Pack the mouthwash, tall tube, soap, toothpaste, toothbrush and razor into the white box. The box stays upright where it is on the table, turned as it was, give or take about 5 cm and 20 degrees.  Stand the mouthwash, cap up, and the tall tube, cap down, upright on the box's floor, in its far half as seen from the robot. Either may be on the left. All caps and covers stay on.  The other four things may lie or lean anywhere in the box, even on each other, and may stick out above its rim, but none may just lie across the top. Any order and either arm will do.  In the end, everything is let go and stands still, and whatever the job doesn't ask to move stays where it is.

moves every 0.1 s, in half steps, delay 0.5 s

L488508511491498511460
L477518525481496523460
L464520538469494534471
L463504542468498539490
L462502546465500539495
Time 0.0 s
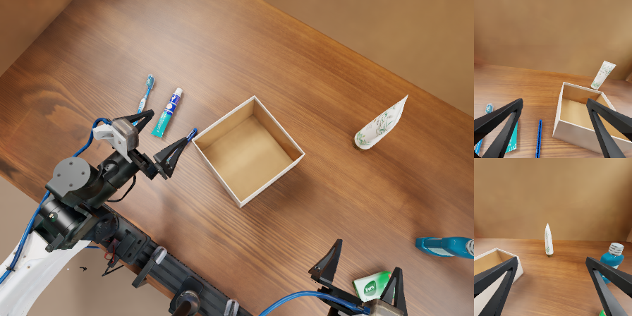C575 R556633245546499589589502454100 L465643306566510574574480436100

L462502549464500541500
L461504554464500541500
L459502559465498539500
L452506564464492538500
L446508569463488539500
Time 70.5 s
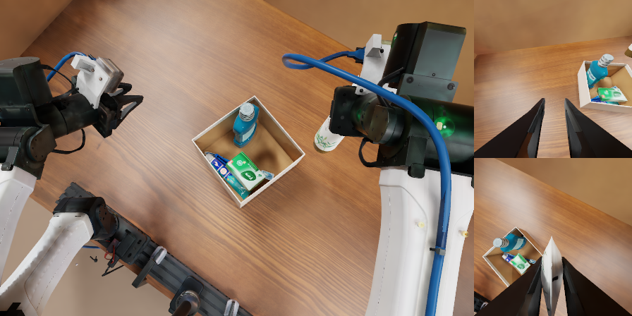C575 R545619305505587549600498493023 L450636321559554560571500430032

R447450495516480503490
R468450497516488503490
R480450496516492503490
R481450498516494503490
R481450498516494503490
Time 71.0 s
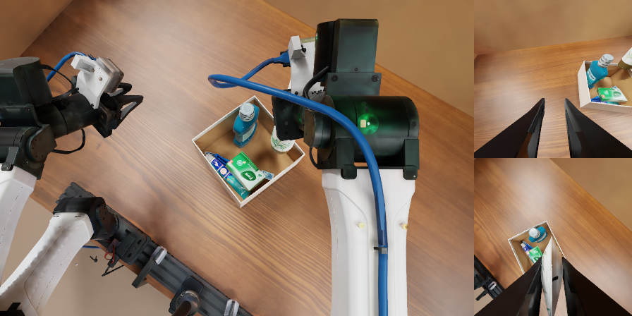C575 R522618305491587548598499520023 L450636321559554560571500430032

R483450496516494503490
R485452496513494503490
R490460497512496502490
R493474499509498502490
R497492497
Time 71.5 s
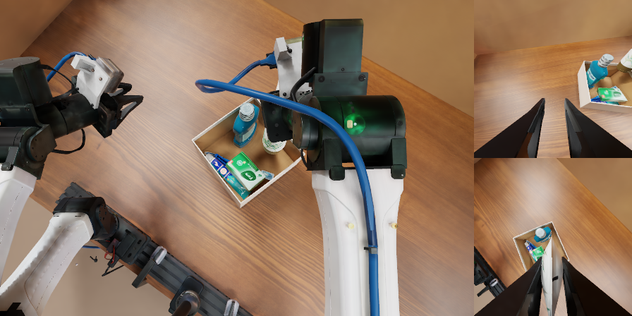C575 R519618305489587548597499525023 L450636321559554560571500430032

R499502502
R502508501
R502508501
R502508501
R502508501
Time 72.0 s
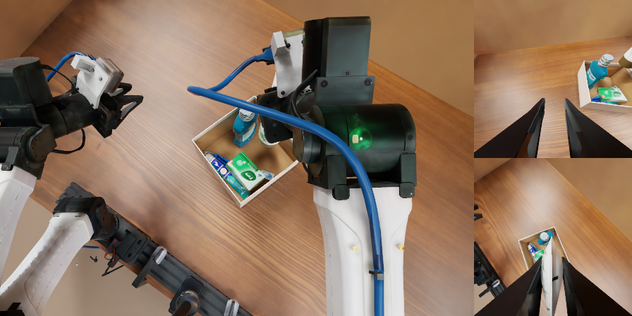C575 R517611305486583554596498527023 L450636321559554560571500430032

R502508501
R502508501
R502508501
R502508501
R500530500
R501552498
R502576491
R501576486
R507570488
R510566490
R515568494
R515572497
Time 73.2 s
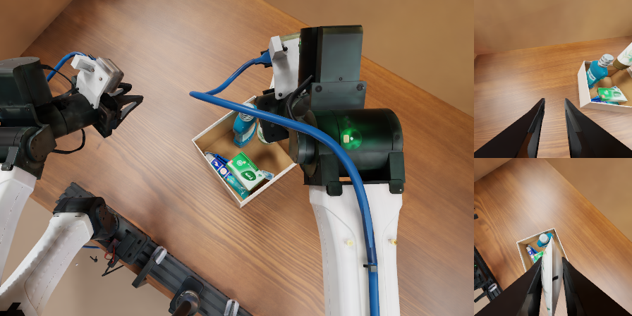C575 R517618306486583554596498527023 L450636321559554560571500430032

R517570496
R519566495
R518552491
R515542491
R514524493
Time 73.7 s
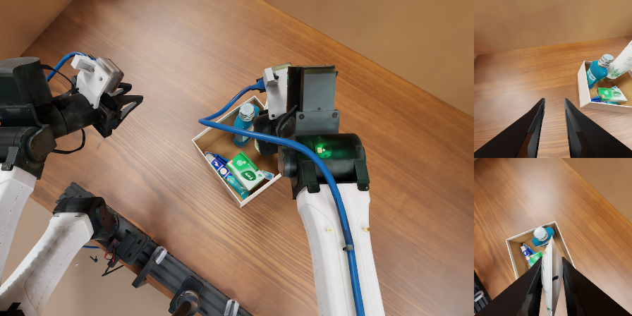C575 R516635307485583554596499528023 L450636321559554560571500430032

R514510496
R513502497
R514500496
R514502496
R514500496
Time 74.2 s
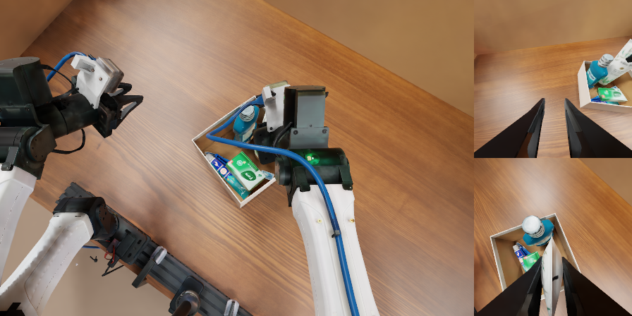C575 R517648306485583553596499529023 L450636321559554560571500430032

R513500497
R507498498
R505498497
R504498498
R503498500
hold
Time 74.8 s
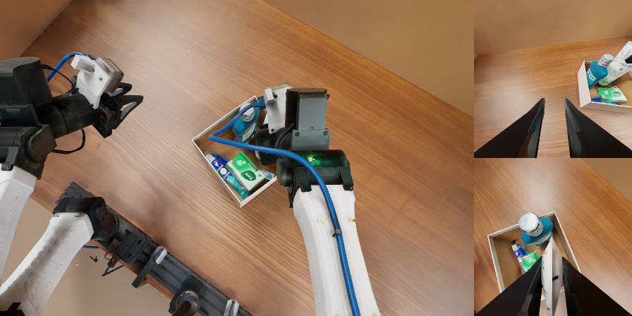C575 R518649306485583553596499528023 L450636321559554560571500430032

hold
R503498500500502497534
R503498500500502497534
R502500501498500499524
R500510500
R499514502
R499514502
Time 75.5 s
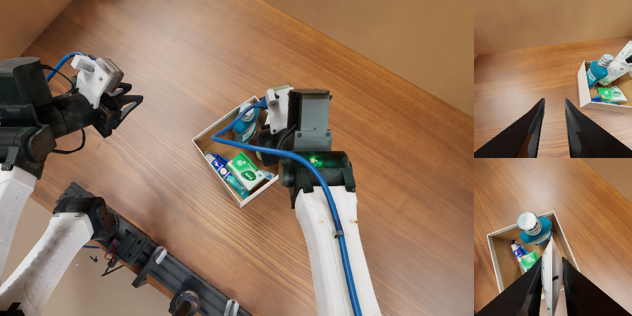C575 R518649306485583553596499528023 L450636321559554560571500430032

R503488490
R506460479
R513420469
R515382463508500499500
R518364456513500500500
R521366450516500500500
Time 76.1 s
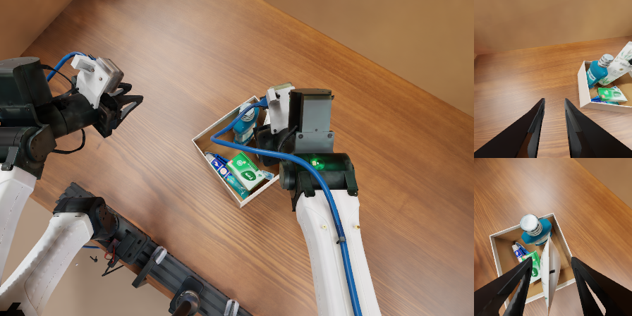C575 R518647305485583554596499528056 L450636321559554560571500430032

R519404448512500502500
R515436450509498502500
R505466468
R497482485
R494494492
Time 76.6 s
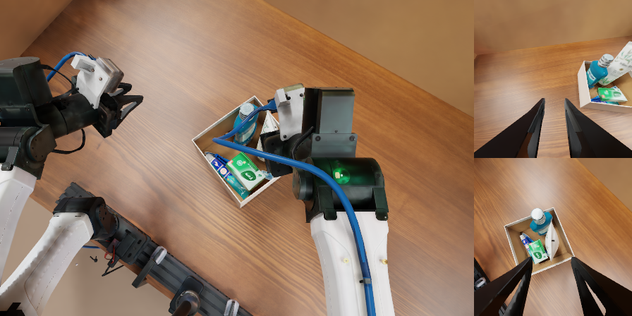C575 R521632296486585550596499528056 L450636321559554560571500430032

R494498495
R494498495
R494498495
R495498496
R497498495
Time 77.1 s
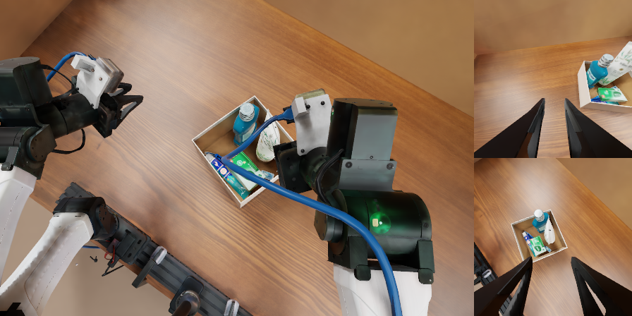C575 R525621289488583554596497527056 L450636321559554560571500430032

R498498496
hold
hold
R500506500
R501504498
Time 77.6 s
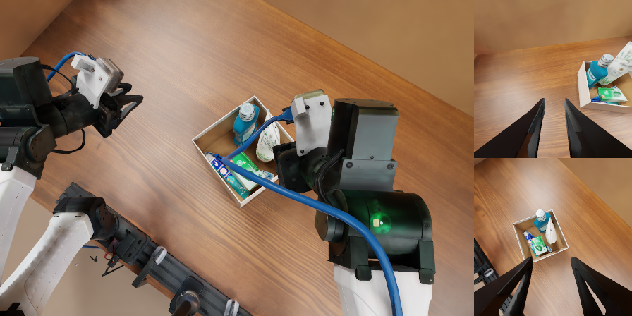C575 R524621289486583554596498528056 L450636321559554560571500430032

R500506500
R500504500
R500504500
R500504500
R500504500
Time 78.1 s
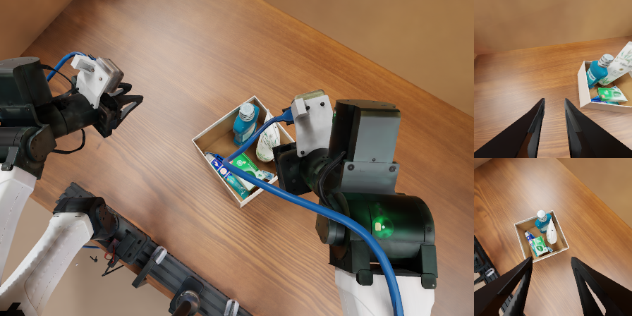C575 R524620289485582555596498528056 L450636321559554560571500430032

R500504500
hold
hold
hold
hold
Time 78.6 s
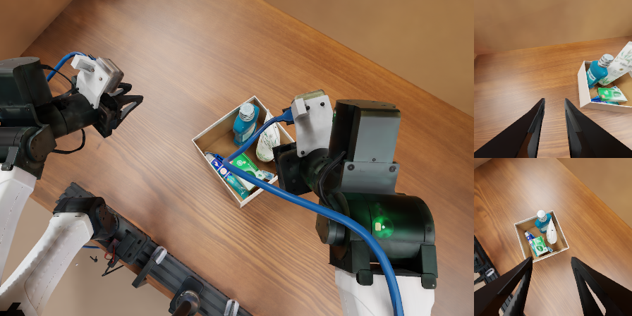C575 R524621288485583555596498528056 L450636321559554560571500430032

hold
hold
hold
hold
hold
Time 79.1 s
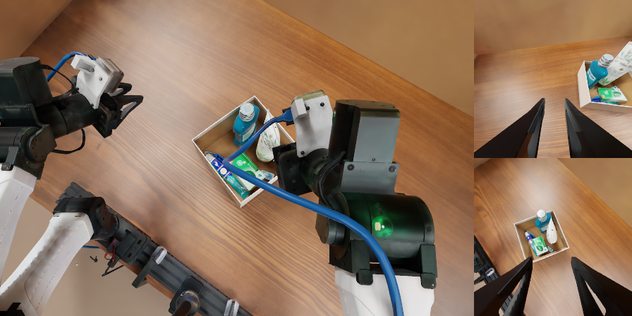C575 R524621288485583554596499528056 L450636321559554560571500430032

done
